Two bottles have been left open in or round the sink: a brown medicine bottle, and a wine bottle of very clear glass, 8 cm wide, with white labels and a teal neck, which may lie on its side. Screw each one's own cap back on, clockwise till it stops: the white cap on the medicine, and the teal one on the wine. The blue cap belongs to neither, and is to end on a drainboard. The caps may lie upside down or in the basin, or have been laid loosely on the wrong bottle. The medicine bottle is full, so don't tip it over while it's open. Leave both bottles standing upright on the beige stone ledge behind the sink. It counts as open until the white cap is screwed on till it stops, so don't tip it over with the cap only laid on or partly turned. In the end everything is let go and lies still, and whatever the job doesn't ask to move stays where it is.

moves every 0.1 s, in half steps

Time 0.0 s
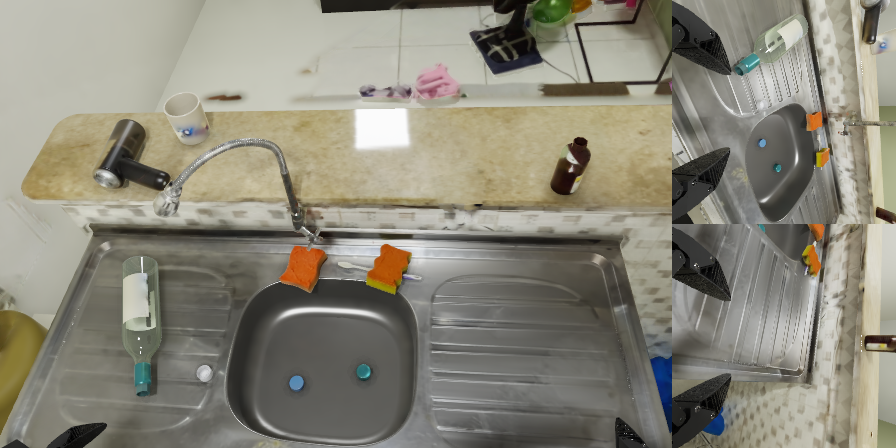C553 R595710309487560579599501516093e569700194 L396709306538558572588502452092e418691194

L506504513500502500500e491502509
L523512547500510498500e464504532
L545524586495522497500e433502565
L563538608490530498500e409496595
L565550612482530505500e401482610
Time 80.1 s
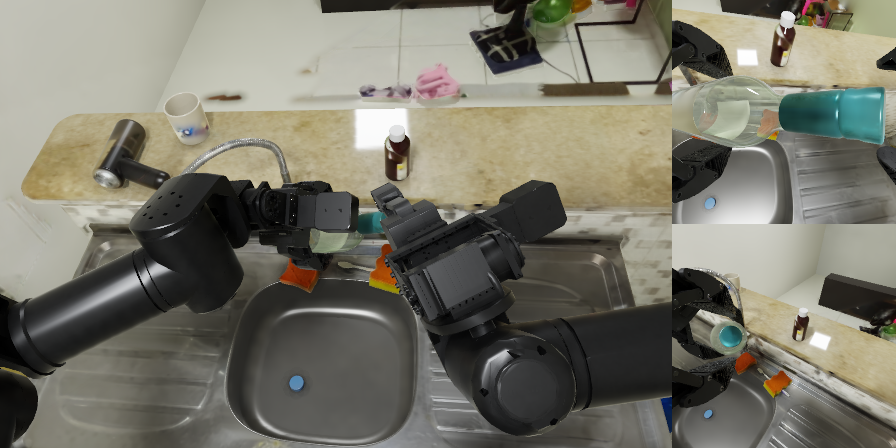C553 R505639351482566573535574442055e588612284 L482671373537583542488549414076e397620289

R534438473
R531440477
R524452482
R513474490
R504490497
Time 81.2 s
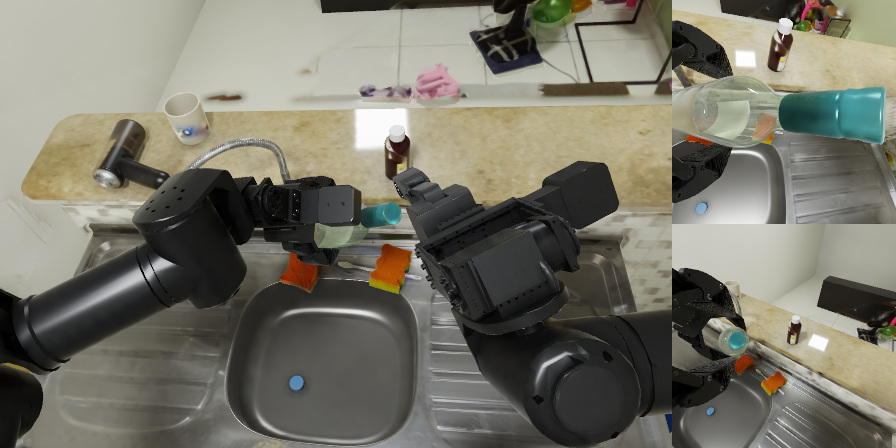C553 R511628347482565573535574443055e594607280 L485669376540580544493551414076e399620290

L536460549511490480490e518500511
L541452555513488476490e522500515
L542444564514486474490e525502517
L543438568514482470490e529504520
L541432573513478466490e533504519
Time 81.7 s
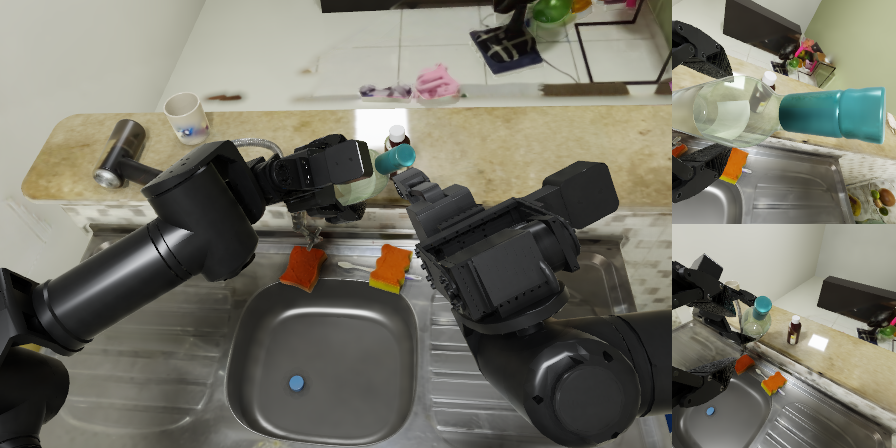C553 R511628347482565573535574443055e594607280 L496656391550564559518559421076e405620294

L538428577513476466490e536504521
L530424578513472464490e537504521
L522426578510470462490e537506521
L510430577508466460490e539508518
L499438575506462461490e541508518
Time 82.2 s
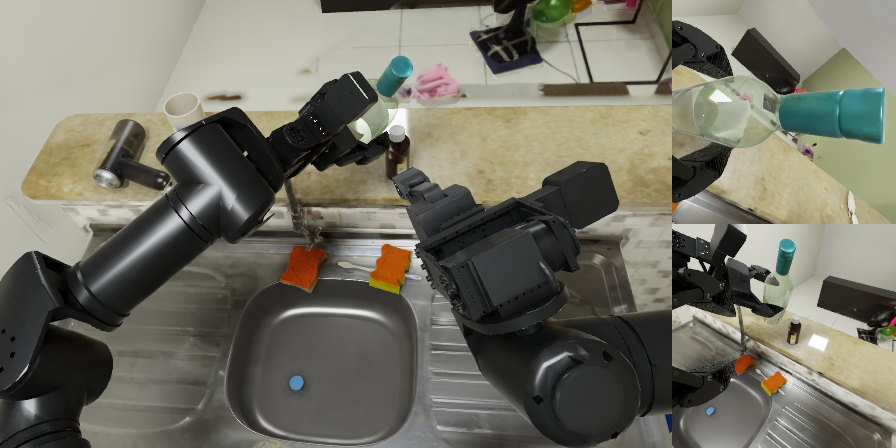C553 R511628347482565573535574443055e594607280 L501639411548540578558552438076e415622299

L490448568504462461490e541508516
L479460562501460464490e541510516
L468476557495458466490e543510514
L467490547491460467490e543510514
L463502538489460469490e540510510
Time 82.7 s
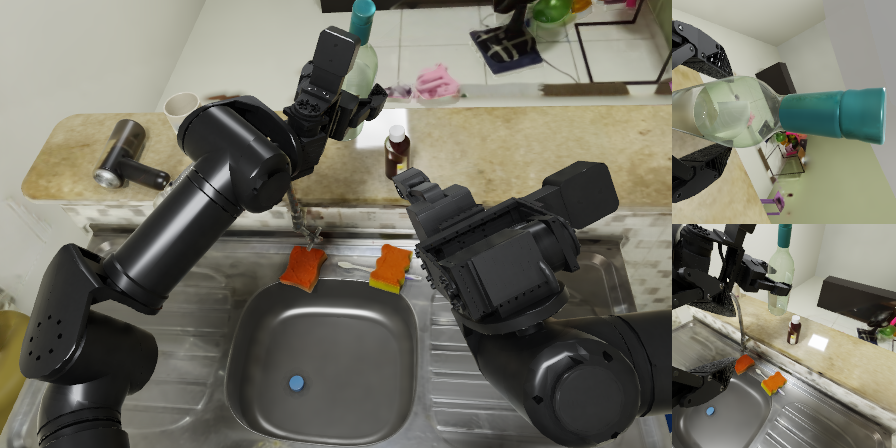C553 R511628347482565573535574443055e594607280 L494633426526532591590527465076e425625303

L460516528486460474490e538510509
L462526518484462476490e535510507
L465534509483466478490e533510505
L468540503483470482490e529510504
L473540496484472486490e525508504
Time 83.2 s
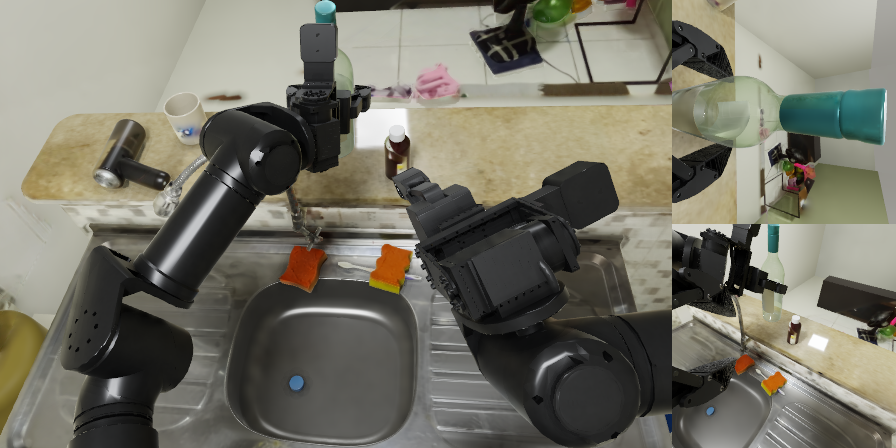C553 R511628347482565573535574443055e594607280 L484641429504542591599507492076e433627305

L481536493484478488490e525506502
L487528492486484490490e518504501
L489522492491488493490e512502502
L493512495495492497490e508502501
Le506500501
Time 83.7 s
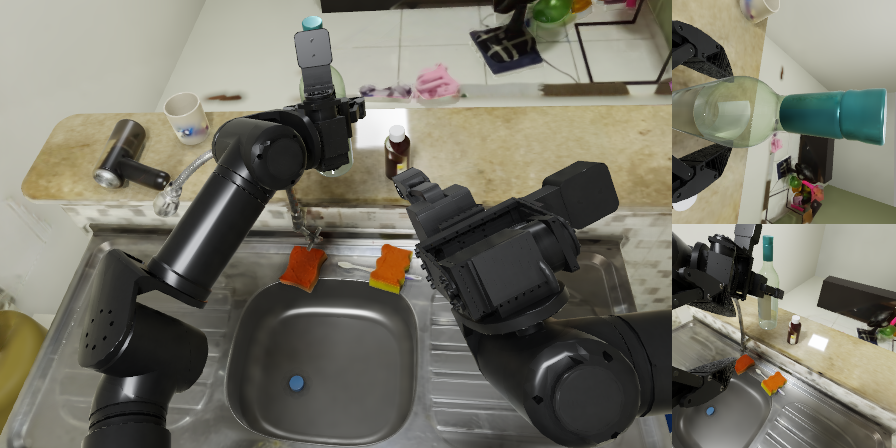C553 R511628347482565573535574443055e594607280 L480649427494552585600500506076e437628305

L502496502
L502496502
L502494500
L502494500
L500496500
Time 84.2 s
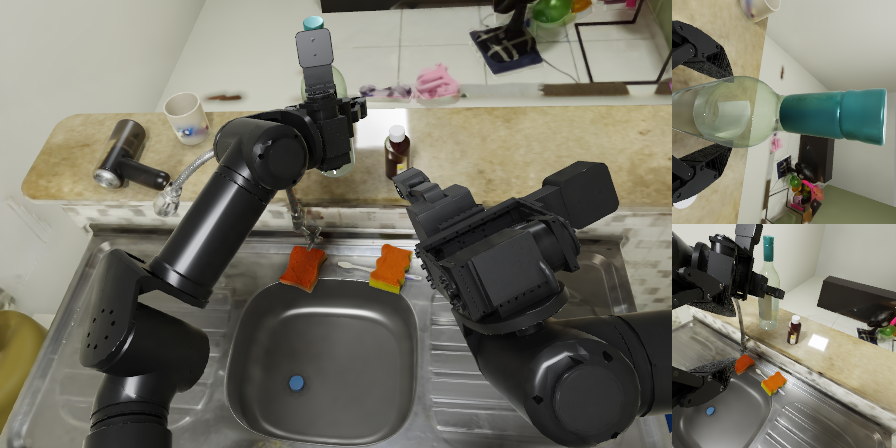C553 R511628347482565573535574442055e594607280 L480649427494552586600500507076e437629305

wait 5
L500510500
L500524500
L500536500
L500530500
L500524500
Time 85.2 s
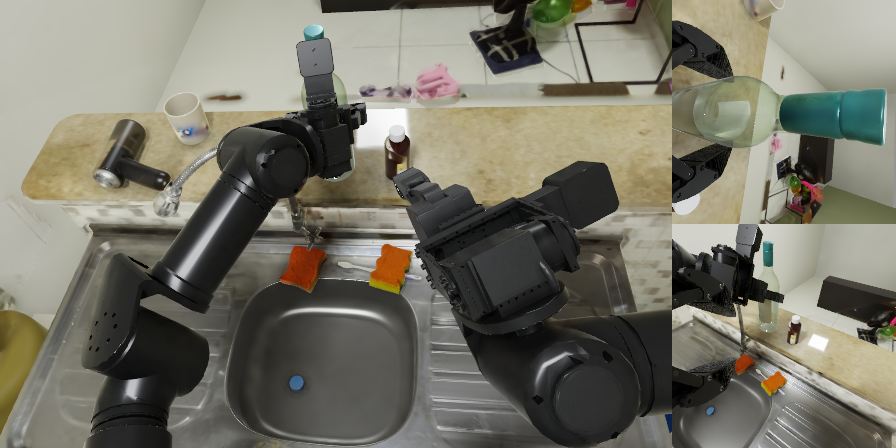C553 R511628347482565573535574442055e594607280 L480653427494551586600500507076e437631305

L500524500
L500528498
L502526498
L502518500498502502517
L500512500498502502517
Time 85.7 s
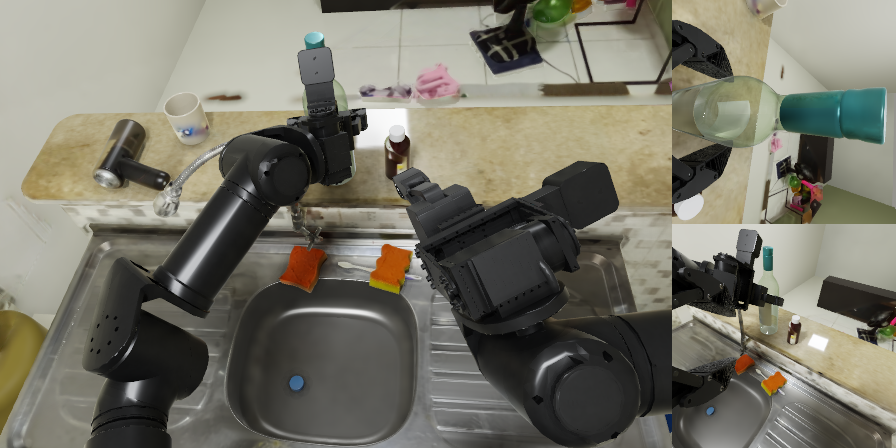C553 R511628347482565573535574442055e594607280 L480656428495551586600500507081e436633305

L500512498498500500515
L502514498498500500508
L502516498
L501516496
L502512498
